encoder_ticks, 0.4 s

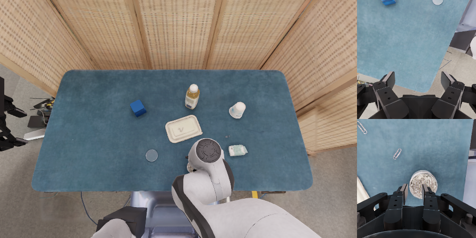R joints -15 -2 43 -160 6 159 64, 338 -79 77, 0 2 -100, -100 -5 0, 26. L joints 13 -30 10 -127 5 98 42, 355 429 429, 0 1 -100, -91 -41 -1, 76. Camera 254 -7 852, 35 2 -94, 8 -100 0
1881,2021,2535,222,2121,3858,2777,26,2201,1707,2167,597,2110,3164,2529,76

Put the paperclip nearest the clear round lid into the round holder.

1808,1995,2502,261,2120,3793,2931,26,2201,1707,2167,597,2110,3164,2529,76
